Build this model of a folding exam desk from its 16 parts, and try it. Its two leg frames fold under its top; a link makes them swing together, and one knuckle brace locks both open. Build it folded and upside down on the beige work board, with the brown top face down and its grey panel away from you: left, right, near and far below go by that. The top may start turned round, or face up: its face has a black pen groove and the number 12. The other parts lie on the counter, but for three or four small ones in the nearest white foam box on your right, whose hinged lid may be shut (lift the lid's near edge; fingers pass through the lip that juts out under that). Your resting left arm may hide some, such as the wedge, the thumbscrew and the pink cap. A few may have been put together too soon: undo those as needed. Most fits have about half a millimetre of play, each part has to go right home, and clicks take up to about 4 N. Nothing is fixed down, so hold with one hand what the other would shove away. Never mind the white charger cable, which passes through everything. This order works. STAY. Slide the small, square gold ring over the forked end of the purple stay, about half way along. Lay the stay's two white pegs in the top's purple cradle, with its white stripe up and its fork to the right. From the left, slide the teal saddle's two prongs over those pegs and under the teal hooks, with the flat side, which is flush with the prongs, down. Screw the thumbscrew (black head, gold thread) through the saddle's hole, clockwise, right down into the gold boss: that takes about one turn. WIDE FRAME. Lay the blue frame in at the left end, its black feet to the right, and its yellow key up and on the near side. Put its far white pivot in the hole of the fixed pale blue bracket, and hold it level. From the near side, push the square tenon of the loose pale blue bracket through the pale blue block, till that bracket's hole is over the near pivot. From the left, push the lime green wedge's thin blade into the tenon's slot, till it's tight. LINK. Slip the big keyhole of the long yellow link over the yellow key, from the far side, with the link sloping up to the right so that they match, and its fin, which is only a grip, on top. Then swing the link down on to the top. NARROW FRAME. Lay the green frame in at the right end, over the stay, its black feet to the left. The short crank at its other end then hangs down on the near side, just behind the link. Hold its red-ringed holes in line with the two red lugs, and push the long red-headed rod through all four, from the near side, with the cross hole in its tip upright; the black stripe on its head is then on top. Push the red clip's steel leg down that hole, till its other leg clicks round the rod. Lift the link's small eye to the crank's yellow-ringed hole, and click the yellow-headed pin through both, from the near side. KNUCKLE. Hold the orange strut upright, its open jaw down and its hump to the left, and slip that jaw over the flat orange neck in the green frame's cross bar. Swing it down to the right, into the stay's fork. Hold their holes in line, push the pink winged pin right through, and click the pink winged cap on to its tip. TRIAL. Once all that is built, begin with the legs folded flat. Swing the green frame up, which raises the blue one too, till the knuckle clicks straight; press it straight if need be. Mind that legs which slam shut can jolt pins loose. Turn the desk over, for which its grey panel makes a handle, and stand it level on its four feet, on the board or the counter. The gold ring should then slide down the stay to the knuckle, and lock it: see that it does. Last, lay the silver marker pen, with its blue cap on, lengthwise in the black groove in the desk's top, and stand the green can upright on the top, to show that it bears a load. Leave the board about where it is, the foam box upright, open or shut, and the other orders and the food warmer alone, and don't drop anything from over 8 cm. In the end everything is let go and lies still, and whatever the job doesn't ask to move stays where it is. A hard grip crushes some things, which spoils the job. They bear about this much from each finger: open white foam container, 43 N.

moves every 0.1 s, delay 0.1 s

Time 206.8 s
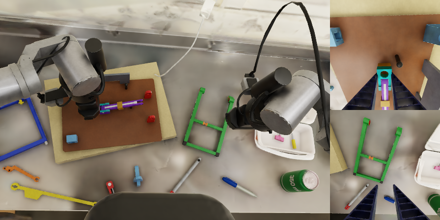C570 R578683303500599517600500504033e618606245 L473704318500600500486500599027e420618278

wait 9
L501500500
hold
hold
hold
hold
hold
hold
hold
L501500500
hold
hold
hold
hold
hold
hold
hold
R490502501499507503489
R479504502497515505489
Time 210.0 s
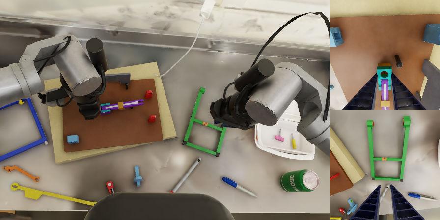C570 R561686305492599512593511464023e612613254 L474704318501600500486500599028e421618278

R476504503495517505500
R475504503495517505500
R475504503495517504500
R475505502495517504500
R475504503495517504500
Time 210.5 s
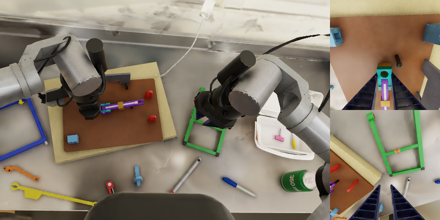C570 R548688307487599506575514436023e606618261 L474704318501600500486500599028e421618278

R475504503495517504500
R475504503495517504500e486514509
R475505503494517504500e485514509
R475505503494518504500
R475504504494517503500
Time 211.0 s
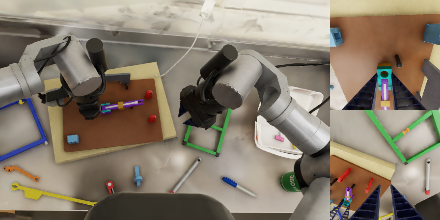C570 R535690308481598501549511414023e599624266 L474704318501600500486500599028e421618278

R475504504494517503500
R477504504494516503500
R481504503495513502500
R485503503496510501500
R492501502498505501500
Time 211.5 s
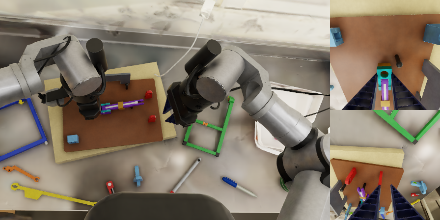C570 R525692310477597498528504404023e593626269 L474704318501600500486500599028e421618278

R494501502499505501500
R493502502498506501500
R492502501498505501500
R493502501498505500500
R493501502498505500500
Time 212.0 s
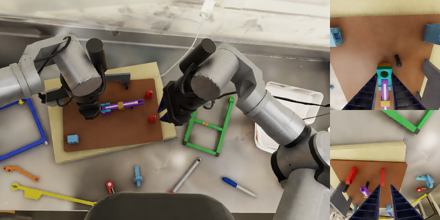C570 R522692310475597497519502402023e591627270 L474704318501600500486500599028e421618278

R493501502498505501500
R495501501498504501500
R497501501
hold
hold
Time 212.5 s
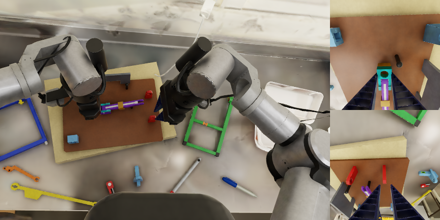C570 R520693311474597496514499401023e589628271 L474704318501600500486500599028e421618278

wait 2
R497505500
R495509500
R497511499
R498510499
R498509500
